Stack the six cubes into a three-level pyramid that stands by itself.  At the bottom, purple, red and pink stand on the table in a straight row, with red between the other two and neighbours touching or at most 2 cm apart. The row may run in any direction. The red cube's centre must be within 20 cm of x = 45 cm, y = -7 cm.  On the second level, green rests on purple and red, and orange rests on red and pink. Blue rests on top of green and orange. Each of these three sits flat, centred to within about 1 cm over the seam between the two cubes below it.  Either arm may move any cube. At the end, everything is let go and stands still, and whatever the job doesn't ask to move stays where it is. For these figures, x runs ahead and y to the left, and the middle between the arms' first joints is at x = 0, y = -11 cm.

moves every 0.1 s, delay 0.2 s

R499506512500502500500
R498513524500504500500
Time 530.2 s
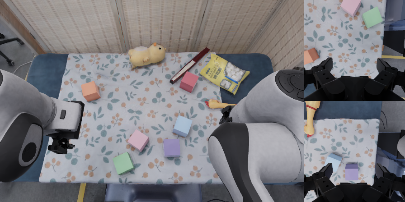C566 R554648283500600497501497400085e555561168 L434643287502600504496504400085e430563166

R496524543500507500500
R496529554500509500500
R495531558500510500500
R495530557500510500500
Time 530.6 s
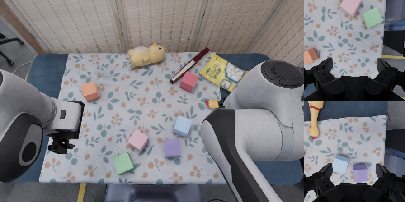C566 R553655295500600498493498400085e555557181 L434643287502600504496504400085e430563166

R495528557501509500500
R495528556501509499500
R496530556500510499500
R495530556500510499500
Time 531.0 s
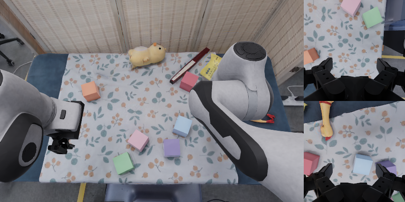C566 R550668319499600499479499402085e554555211 L434643287502600504496504400085e430563166

R496530558500509500500
R496530557500509500500
R495531556500509500500
R496531556500509499500
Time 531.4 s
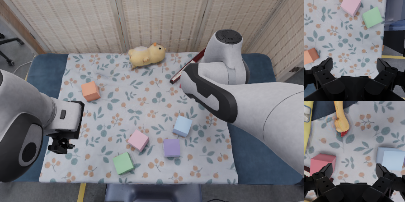C566 R548681342499600499464499407085e555563237 L434643287502600504496504400085e430563166

R496528551500508499500
R497525546500508500500
R498518531500505500500
R499513520500503500500
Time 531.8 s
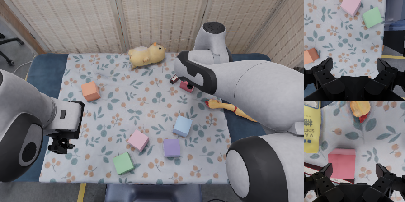C566 R545694364499600500452500412085e554577257 L434643287502600504496504400085e430563166

R499506508
R499501503
hold
hold
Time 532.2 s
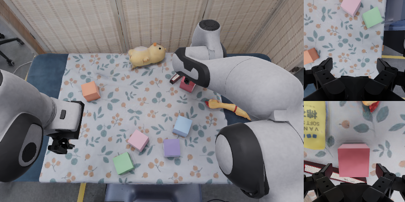C566 R545699372499600500449500414085e553584264 L434643287502600504496504400085e430563166

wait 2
R500510501
R500521502
R500530502
R500530502
R500520502
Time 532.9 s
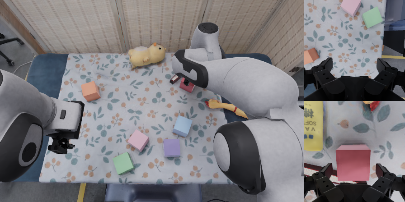C566 R545704371499600500449499414085e553586266 L434643287502600504496504400085e430563166

R500513502
R500506502
R500502501
hold
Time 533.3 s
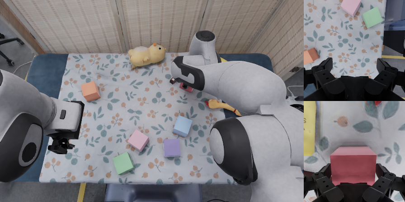C566 R545712372499600500449499414085e553590269 L434643287502600504496504400085e430563166

hold
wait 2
R500501501500499500460
R500501501500499500460
R500500501500500500460
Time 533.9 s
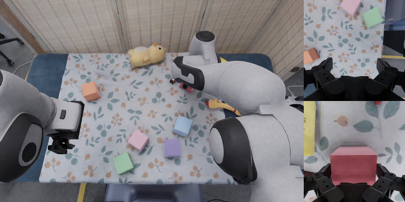C566 R545712372499600500449500414083e553590269 L434643287502600504496504400085e430563166

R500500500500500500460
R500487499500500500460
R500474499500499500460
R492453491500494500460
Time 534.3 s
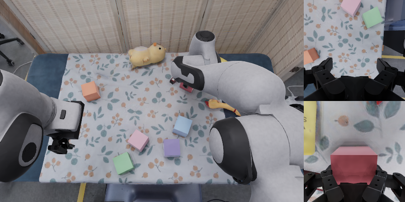C566 R545712372499600500449500414065e553589268 L434643287502600504496504400085e430563166

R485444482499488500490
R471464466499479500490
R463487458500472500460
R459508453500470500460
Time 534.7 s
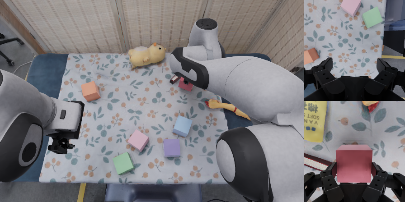C566 R540693368500600500462500408061e552580260 L434643287502600504496504400085e430563166

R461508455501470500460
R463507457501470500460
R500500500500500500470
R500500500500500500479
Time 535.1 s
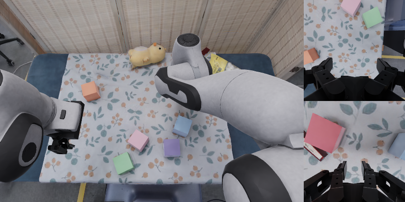C566 R523695348500600499507499400026e550571251 L434643287502600504496504400085e430563166

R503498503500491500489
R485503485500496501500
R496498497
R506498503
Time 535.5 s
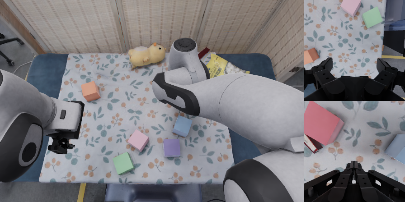C566 R521695346500600500513500401001e550570250 L434643287502600504496504400085e430563166

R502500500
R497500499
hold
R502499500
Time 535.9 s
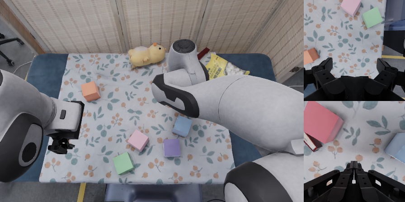C566 R521695346500600500513500401001e550570249 L434643287502600504496504400085e430563166

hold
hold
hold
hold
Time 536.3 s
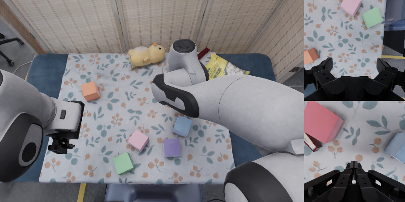C566 R521695346500600500513500401001e550570249 L434643287502600504496504400085e430563166

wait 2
R508501509500506500540
R516502518500513500540
R529504533499521499540
R535506541499526499540
R534507541500525500540
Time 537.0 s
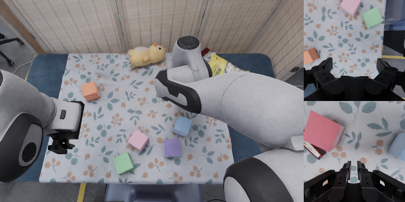C566 R526695351500600500499500400018e550572251 L434643287502600504496504400085e430563166

R529507536500522500540
R518507523500515500540
R511507517500509499535
R503505506500504500525
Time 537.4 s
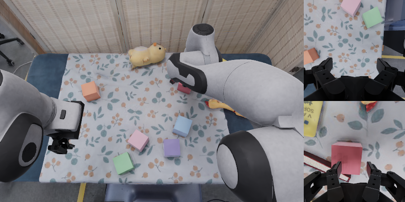C566 R539698366500600500464500407055e552580260 L434643287502600504496504400085e430563166

R501502503499501500516
R500500501500500500507
hold
hold
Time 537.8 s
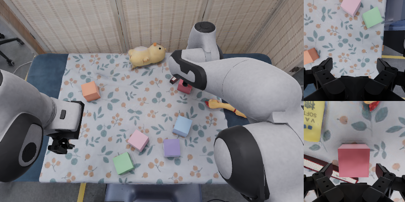C566 R541699369500600500459500409085e552582263 L434643287502600504496504400085e430563166

hold
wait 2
R500511500
R500521500
R500529500
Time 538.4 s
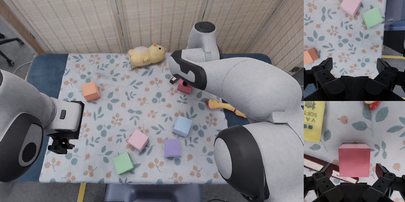C566 R541699369500600500459500409085e552583263 L434643287502600504496504400085e430563166

R501527501
R500518501
R500513501
R500505501
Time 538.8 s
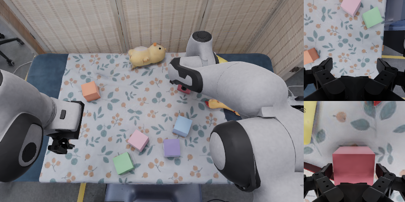C566 R541710369500600500459500409085e552587267 L434643287502600504496504400085e430563166

hold
hold
hold
hold
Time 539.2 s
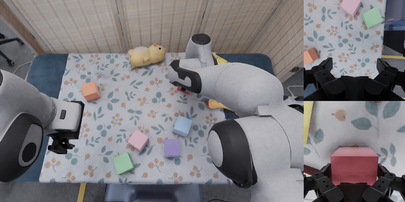C566 R541713369500600500459500409085e552589268 L434643287502600504496504400085e430563166

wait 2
R500500500499500500460
R500500500499500500460
R500500501500500500460
R499500500500500500460
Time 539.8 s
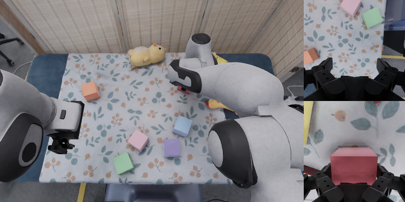C566 R541712369500600499459499409076e552589268 L434643287502600504496504400085e430563166

R500501500500500500460
R500501500500500500460
R500488499500500500460
R501476498
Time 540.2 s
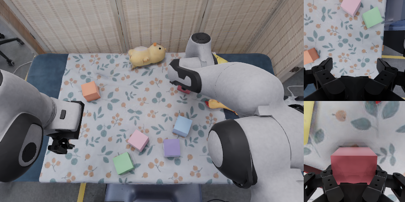C566 R541712369500600500459500409065e552588267 L434643287502600504496504400085e430563166

R494455491500495500490
R488445484500491500490
R474462470499482500490
R466485460499474500490
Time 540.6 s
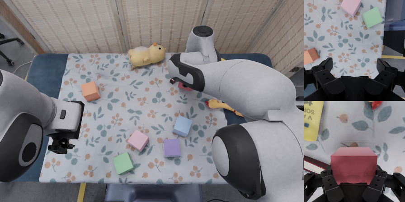C566 R540700368500600500464500407065e552582263 L434643287502600504496504400085e430563166

R461506456500472500490
R464508458501472500490
R465508459500472501490
R464510459500472501490
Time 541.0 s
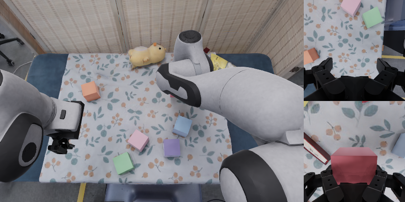C566 R525694351501600499502499400065e549572252 L434643287502600504496504400085e430563166

R464513459500472500490
R465514459500472500490
R465514460500473501490
R466515461500473501490
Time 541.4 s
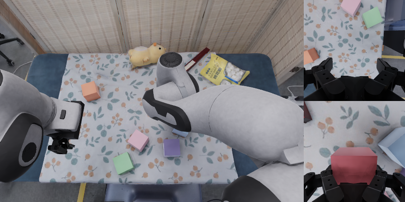C566 R512699335500600499539499408065e547568246 L434643287502600504496504400085e430563166

R469514464501475500490
R471513468501478500490
R482510479500485500490
R489508487500491500490
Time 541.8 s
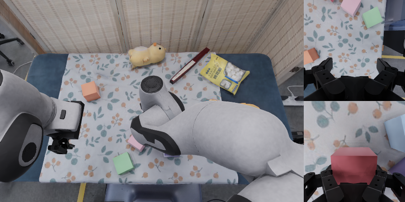C566 R495706316500600499576499434065e544567243 L434643287502600504496504400085e430563166

R497503497500496500490
R498501498
R500499501
hold
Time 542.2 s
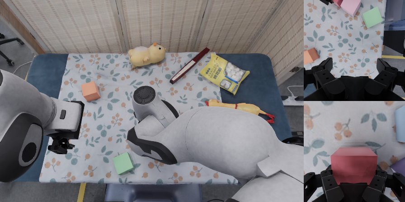C566 R491709311500600499583499444065e542567243 L434643287502600504496504400085e430563166

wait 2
R499503498
R497508496
R497509497
R499508500
R501503502
hold
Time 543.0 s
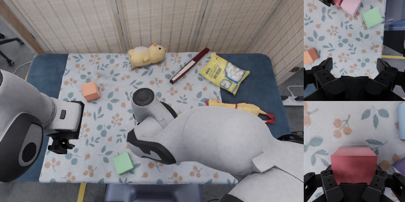C566 R490711310500600499583499444065e542568244 L434643287502600504496504400085e430563166

hold
hold
hold
hold
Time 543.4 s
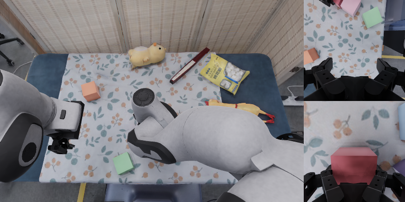C566 R490712310500600499583499444065e541568245 L434643287502600504496504400085e430563166

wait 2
R500500500500499500521
R500499500500499500521
R500488500500500500521
R500476499500500500513
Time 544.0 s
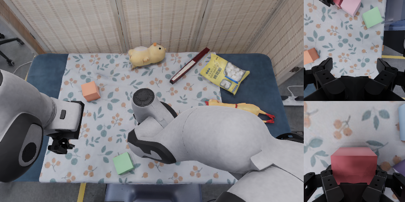C566 R490712310500600499583499444068e542568244 L434643287502600504496504400085e430563166

R503457496500498500500
R505447492499496500500
R521468477499487500500
R534494463499478500500
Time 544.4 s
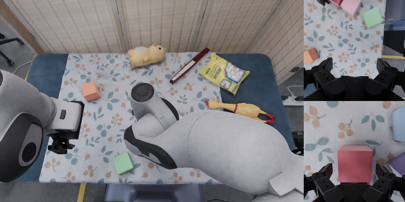C566 R491700310500600500584500446085e543564237 L434643287502600504496504400085e430563166

R543512455500476501500
R540506460500475501500
R533501465500477501500
R529504468500481501500
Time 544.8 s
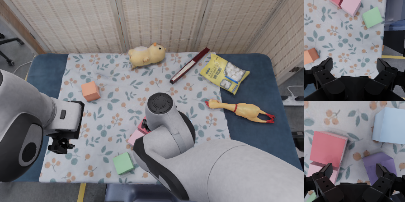C566 R505696297501600499597499475085e546557220 L434643287502600504496504400085e430563166

R522507477500487501500
R515505485500491500500
R505501494500495500500
R502500498
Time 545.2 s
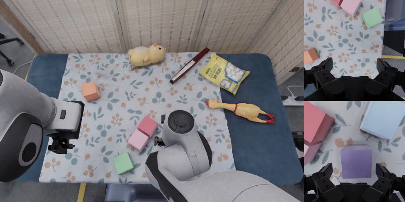C566 R516698285501600499600499500085e547555209 L434643287502600504496504400085e430563166

hold
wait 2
R501510498
R501520498
R501529499
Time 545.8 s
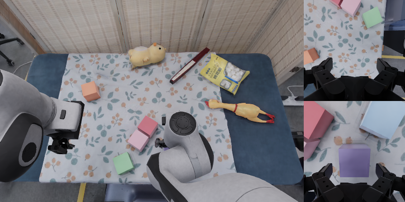C566 R517699285501600499600499503085e547555210 L434643287502600504496504400085e430563166

R501529502
R500521502
R499515501
R500506501
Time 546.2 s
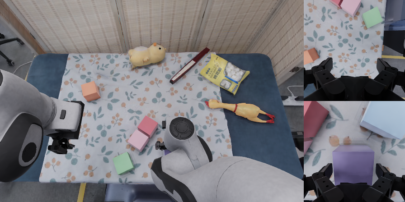C566 R518709284500600499600500503085e547557220 L434643287502600504496504400085e430563166

hold
hold
hold
hold
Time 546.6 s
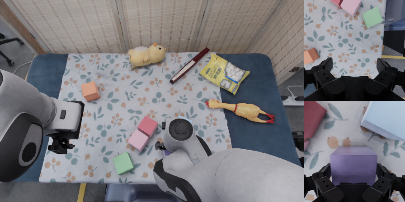C566 R517712284501600499600500503085e547558225 L434643287502600504496504400085e430563166

hold
R500500500500500500460
R500500500500500500460
R500499500500500500460
R500499500500500500460
